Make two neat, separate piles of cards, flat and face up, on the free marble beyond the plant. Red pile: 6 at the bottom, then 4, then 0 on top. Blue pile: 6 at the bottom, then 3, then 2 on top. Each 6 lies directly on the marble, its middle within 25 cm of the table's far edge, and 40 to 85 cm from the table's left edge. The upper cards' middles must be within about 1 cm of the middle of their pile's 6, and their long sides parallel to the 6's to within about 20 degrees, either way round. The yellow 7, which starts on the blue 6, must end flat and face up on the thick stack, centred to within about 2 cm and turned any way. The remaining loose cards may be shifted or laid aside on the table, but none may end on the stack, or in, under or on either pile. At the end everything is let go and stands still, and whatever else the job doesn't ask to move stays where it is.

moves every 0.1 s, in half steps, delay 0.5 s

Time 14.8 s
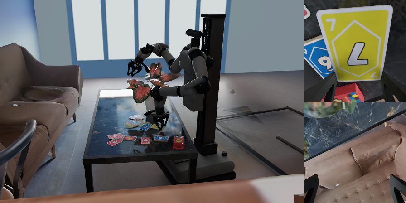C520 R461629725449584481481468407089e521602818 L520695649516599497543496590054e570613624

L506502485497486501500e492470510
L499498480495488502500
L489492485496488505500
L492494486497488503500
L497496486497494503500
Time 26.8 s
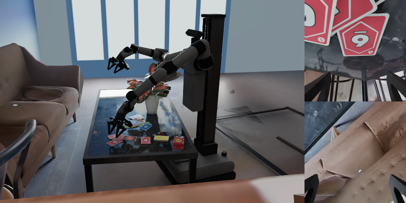C520 R421633766442579480460451422089e524615822 L442695624464585461573499431068e527601661

R510534378493466497500e456520451
R523528361494462498500e452512445
R535520351497458501500e452506441
R550516346501454503500e452500439
R563514344503450503500e454492435
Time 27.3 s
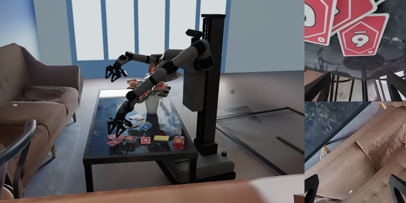C520 R418648752452580464470446421089e517623814 L442695624464585461573499431068e527601661

R576512351505448504500e455486434
R584508363508448507500e459480433
R593510375512446509500e462476432
R596514389514446509500e466472432
R596516406517448511500e470468433
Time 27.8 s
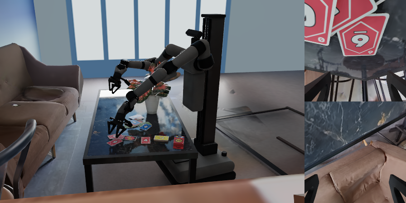C520 R429660717471582450499447415089e506625801 L442695624464585461573499431068e527601661

R596518423518450513500e475466437
R589518440518452513500e480466441
R580522458520454514500e485464445
R570524473521458517500e488464448
R560522484520462516500e490466453
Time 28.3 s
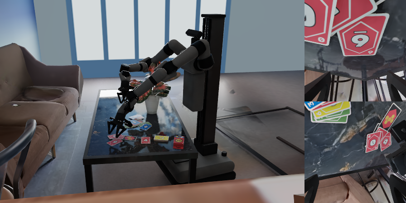C520 R454667686492587451541458419089e497621785 L442695624464585461573499431068e527601661

R550522493520464514500e493468457
R538522502518468513500e496470460
R531518503517474513500e498474467
R521514506515478510500e498478471
R512510507514482509500e498482476
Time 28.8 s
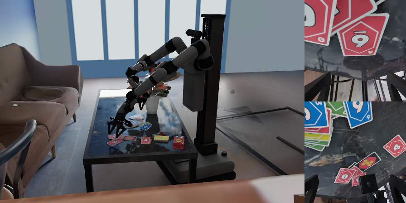C520 R476675675499594467574479437089e492613771 L442695624464585461573499431068e527601661

R507506505508488507500e500486483
R504502501505492504500e499492491
Re500496496
hold
hold
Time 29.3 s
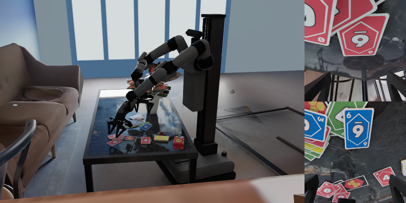C520 R485681676495598482589496454089e491607763 L442695624464585461573499431068e527601661

hold
hold
hold
hold
R500530494501504503482
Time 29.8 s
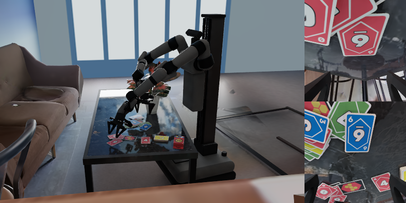C520 R486681677494599484591499458089e491606761 L442695624464585461573499431068e527601661

R501558485501506503482
R506550485500506500492
R509552486501506498500
R501552481499508502500
R505550482499508502500
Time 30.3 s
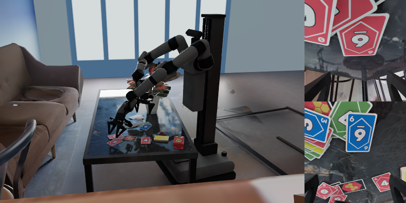C520 R485682677493599485591500459085e491606760 L442695624464585461573499431068e527601661

R509542488
R504536491
R503534493500504500500
R505528493
R505522493
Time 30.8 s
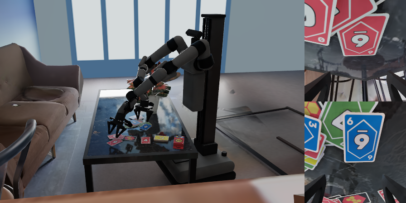C520 R485694674490599487589503455070e493613756 L442695624464585461573499431068e527601661

R505518493498504499500
R504518495
R504516495
R503512497
R506510496
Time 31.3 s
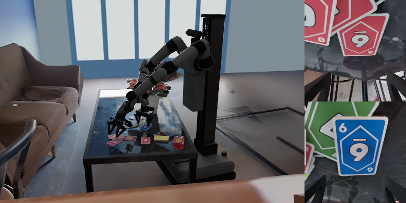C520 R485702673489599488588504454070e494618753 L442695624464585461573499431068e527601661

R504510495
R503510497
R503510497
R503508497
R505506498
